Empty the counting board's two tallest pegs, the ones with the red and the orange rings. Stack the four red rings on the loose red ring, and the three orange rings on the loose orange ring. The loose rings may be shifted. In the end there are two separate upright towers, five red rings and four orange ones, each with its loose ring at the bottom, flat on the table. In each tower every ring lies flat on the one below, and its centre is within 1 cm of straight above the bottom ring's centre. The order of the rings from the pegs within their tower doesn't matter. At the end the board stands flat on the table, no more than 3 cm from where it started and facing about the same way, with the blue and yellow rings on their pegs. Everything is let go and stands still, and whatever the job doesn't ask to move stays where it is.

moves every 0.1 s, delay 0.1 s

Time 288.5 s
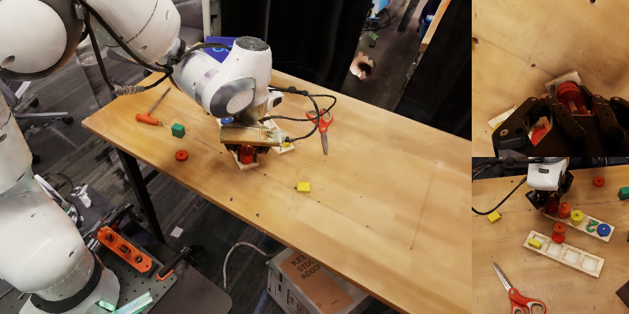C549 R509674395500600500401500510036e438539331

R491496474
R493492479
R494488483
R496479488
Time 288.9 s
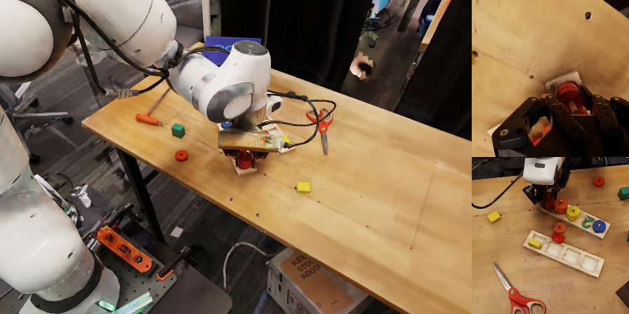C549 R507674391500600499401500510036e437538328

R497472491
R497461492
R498453492
R496445494
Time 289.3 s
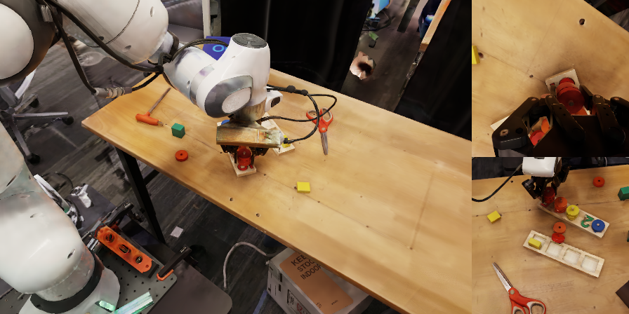C549 R506667390500600499400500509036e433537324

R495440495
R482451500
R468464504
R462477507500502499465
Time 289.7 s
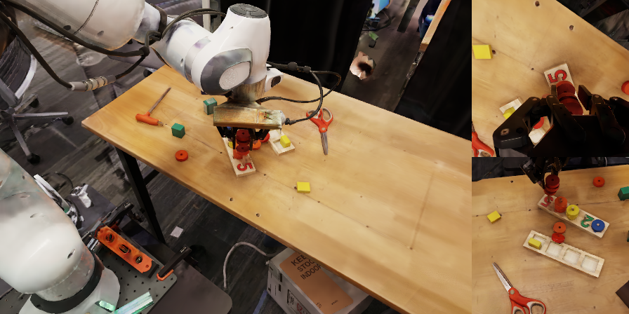C549 R504653391499600500400499508025e427535318

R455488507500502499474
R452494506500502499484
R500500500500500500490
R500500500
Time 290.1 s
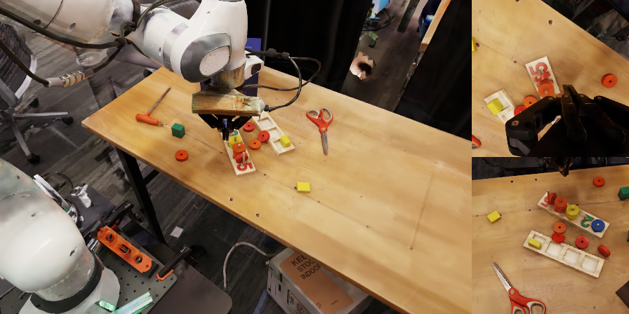C549 R493651394500600499400500507000e422535314

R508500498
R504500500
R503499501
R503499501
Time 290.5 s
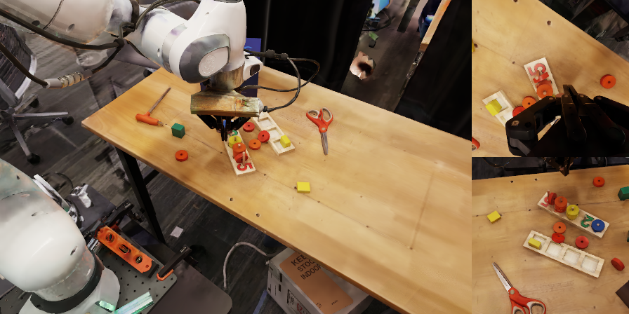C549 R494651394499600499400499507000e422535314

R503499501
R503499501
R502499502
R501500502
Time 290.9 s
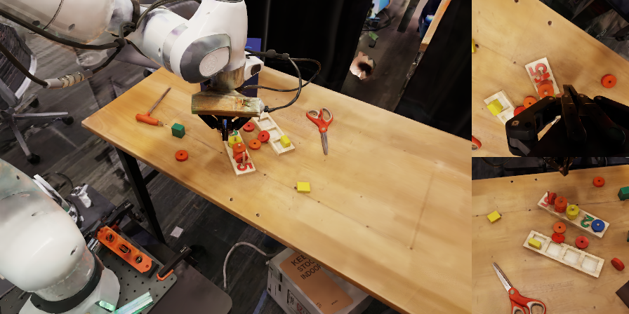C549 R495651394499600500400499508000e422535314

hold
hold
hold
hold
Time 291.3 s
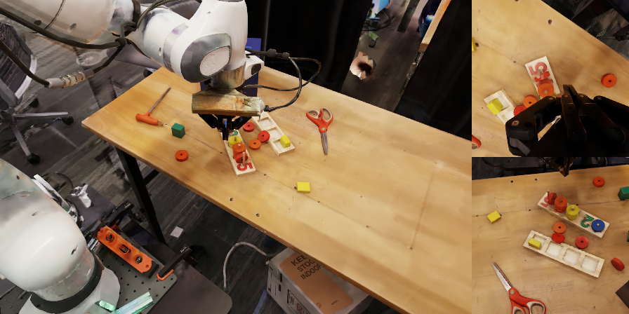C549 R495651394499600500400499508000e423535314

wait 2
R505503499495495499540
R509506499491490498540
R512509499488486498540
R513511500486484499540
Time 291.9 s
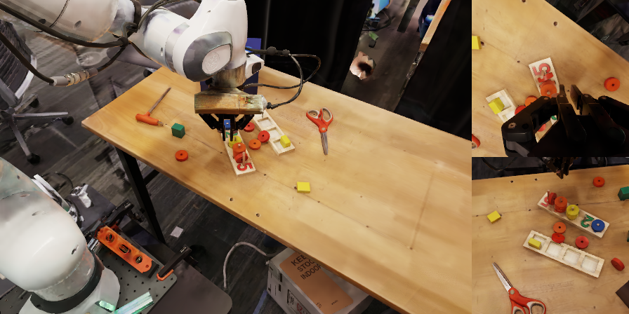C549 R497652393502600494400503500020e424535317

R513511500484483500538
R513511500484483500529
R513510501485484500521
R511508501486486500512
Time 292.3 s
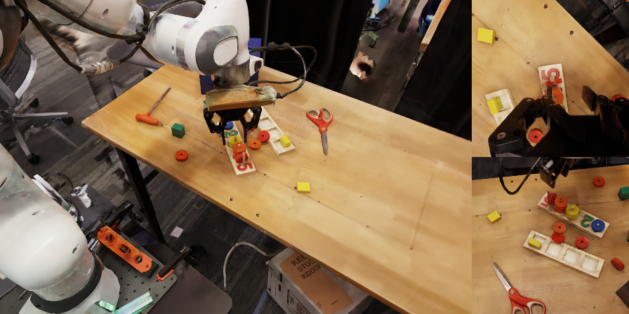C549 R502655393507598481402503483054e429536323

R509506500488488500500
R505503500491492500500
R504502500492492500500
R504502499492492500500
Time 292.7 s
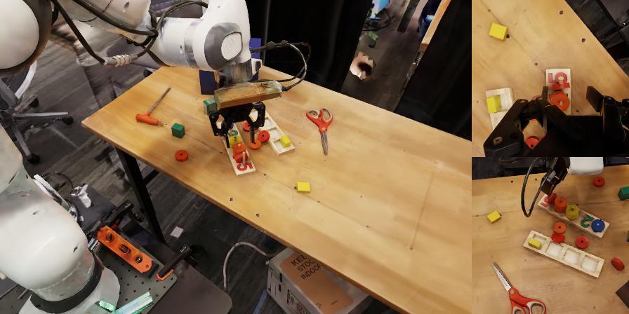C549 R504658393511596473404503472058e433538329

R505502499491491500500
R504503499492492500500
R502502499494495501500
R500500499496497501500
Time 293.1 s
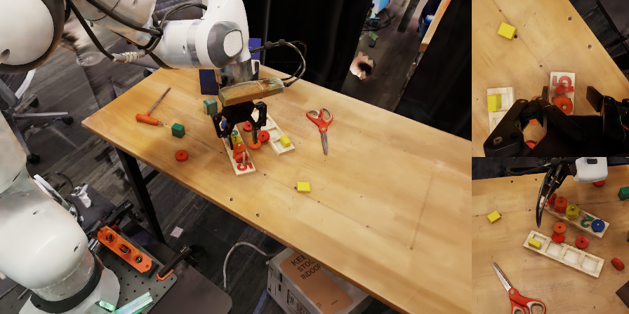C549 R506659393514593467406502465058e434538331

R499498499497498501500
R498497499
R497497499
R496497499
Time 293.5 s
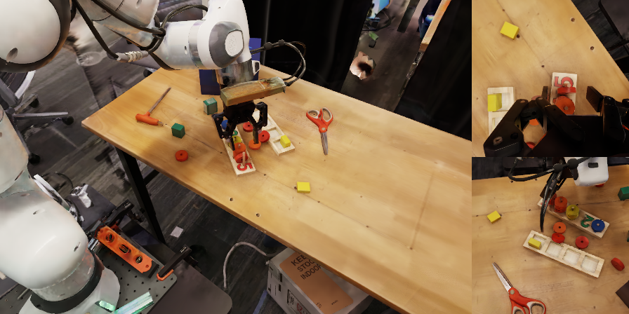C549 R507659393514593466407501464058e435539332

R497498499
R498499499
hold
hold
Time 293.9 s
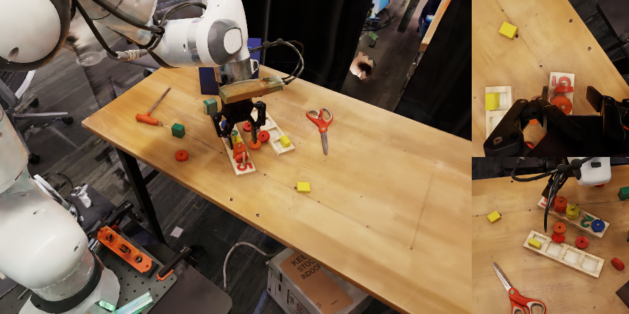C549 R506658393514593465407500463058e434539332

hold
hold
hold
hold
hold
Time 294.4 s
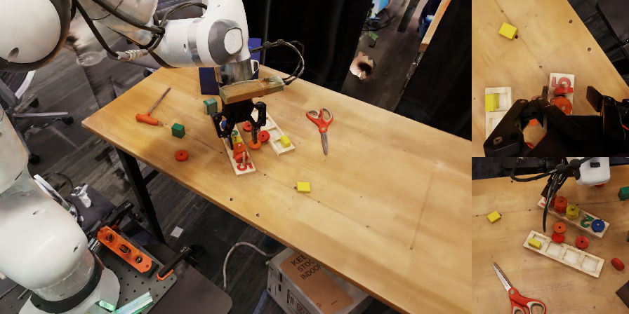C549 R506658393514593465407500463058e435539332

hold
R499509500
R499517499501501501500
R499523498
R499522499
R499521501
